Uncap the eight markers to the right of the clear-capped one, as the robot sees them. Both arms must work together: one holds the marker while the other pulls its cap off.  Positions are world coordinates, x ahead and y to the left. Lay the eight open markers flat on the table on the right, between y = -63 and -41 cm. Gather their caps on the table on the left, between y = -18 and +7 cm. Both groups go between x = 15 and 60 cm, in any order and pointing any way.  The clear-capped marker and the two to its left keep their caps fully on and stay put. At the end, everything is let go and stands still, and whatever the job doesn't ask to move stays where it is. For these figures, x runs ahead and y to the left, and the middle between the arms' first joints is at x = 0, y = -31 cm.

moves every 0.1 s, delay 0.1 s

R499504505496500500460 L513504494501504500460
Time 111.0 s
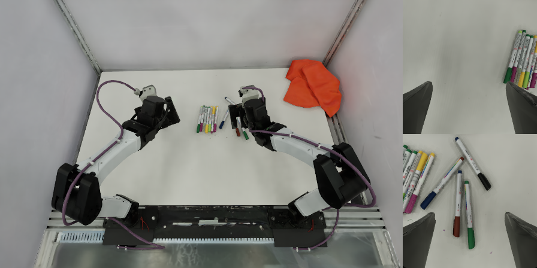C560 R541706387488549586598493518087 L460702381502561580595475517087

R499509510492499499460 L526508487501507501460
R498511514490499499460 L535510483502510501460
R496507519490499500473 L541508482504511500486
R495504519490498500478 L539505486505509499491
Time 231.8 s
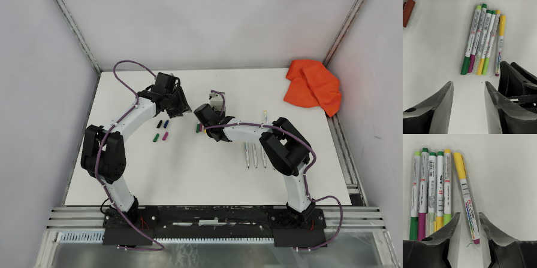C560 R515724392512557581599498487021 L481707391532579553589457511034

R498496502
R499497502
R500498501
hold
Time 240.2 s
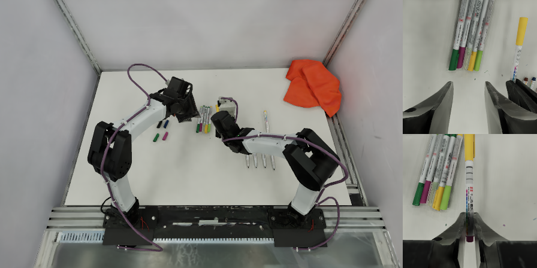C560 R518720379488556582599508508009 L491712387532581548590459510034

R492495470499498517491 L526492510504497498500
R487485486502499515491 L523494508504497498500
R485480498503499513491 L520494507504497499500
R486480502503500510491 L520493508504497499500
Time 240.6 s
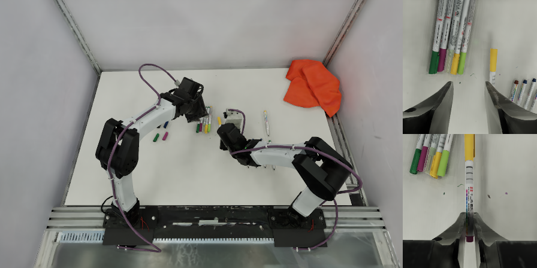C560 R520724369483558579598517509009 L499713388532581549590458510034

R489483501503499508491 L520493508504498499500
R490483501502500507491 L516493507503498498500
R491483501503499507491 L513493507503498498500
R492485501502499506491 L512492507503498499500
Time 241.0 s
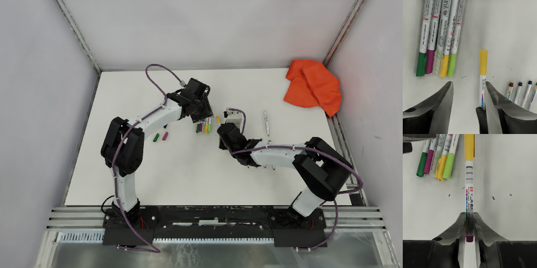C560 R519723370481557580598520509009 L504714388532581549590458511034

R493488501502499504491 L513492507504498499500
R495494500 L514492506503498499500
R497498500 L511493504503499499500
R499499501 L508493505503499499500
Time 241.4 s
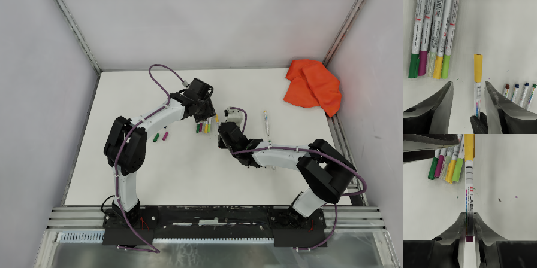C560 R517720370478555581597524510009 L506714389532580550590458511034

R500499502 L504492505503499499500
R500499502 L503492505503498499500
R500499502 L503492505503498499500
R500499502 L503492505503499499500
R500499502 L504492505
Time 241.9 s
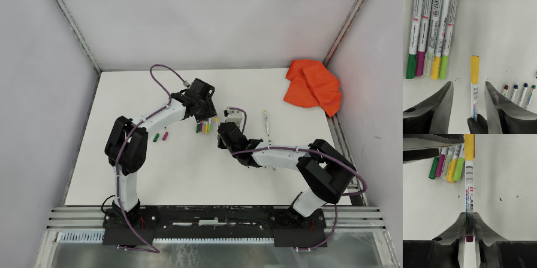C560 R517720369478555580596524510009 L507714389531580550590458511034

R500499502 L504493504
R500499502 L503495502
L501498500
hold
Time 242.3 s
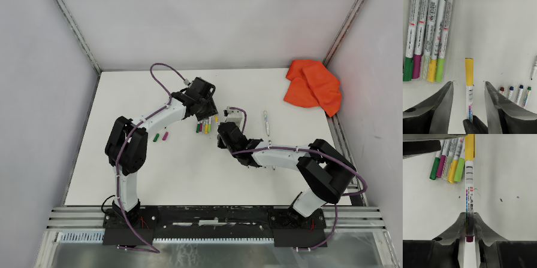C560 R517719370477555581596524510009 L508713390532579552589457511034

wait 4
L504511501
L510522503
L512526504
L511530502
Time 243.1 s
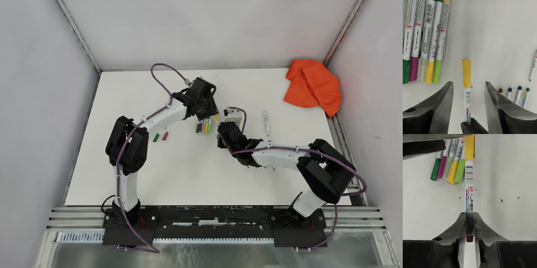C560 R516719370477555581596525511009 L509713391533578553589456510034

L505521501
L501512501
L499507500500499501466
L498508499499499501466
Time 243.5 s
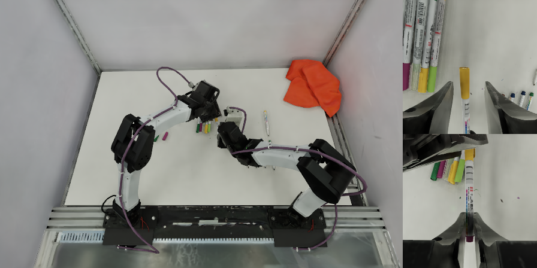C560 R516719370477555581596525511009 L512718391533578553589456510028

L498508498499499501479
R499502499 L500508497498500500492
R499502499 L500508497498500500492
R499502499 L500508497498500500492
R501501493499498500491 L498507504502497502492
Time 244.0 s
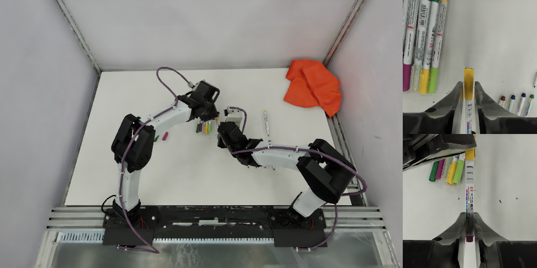C560 R517719370478554581597524510009 L512719392532578553589456511010

R503499486498496501491 L497504511505494503492
R506498477498494502491 L494502522510490505492
R508496468498493502491 L491500532514485506492
R508495463497491503491 L487498541518482507492
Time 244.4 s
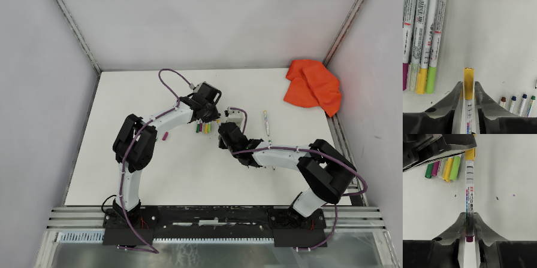C560 R519720368479556580597523510009 L514720390531579554590457511010

R503493462497489504491 L481494552521479508492
R507492473499492503491 L463491543517484509492
R519495487500497499491 L457487519509494509492
R533503496499502494491 L453481503504501509492
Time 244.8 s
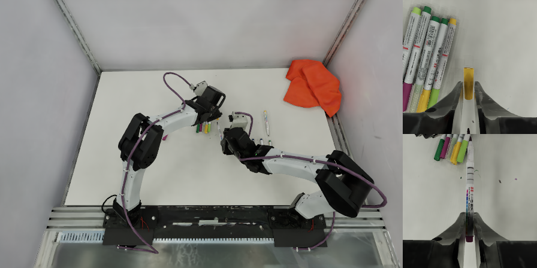C560 R520716361470555578595527517009 L511724398518573566591461517010

R539510502498504492491 L449480490501506510492
R542513506498504491491 L452474483501509509492
R541514509499504491491 L455476476500512509492
R531513503499502493491 L468481481500510507492
